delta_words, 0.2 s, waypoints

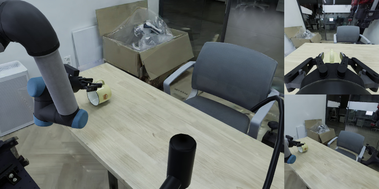R -221 573 999, 64 33 69, 73 0 -68, 60. Camera 689, 0 54 84, 100 0 0

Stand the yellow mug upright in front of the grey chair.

R away 1 tipaway 0 close 4
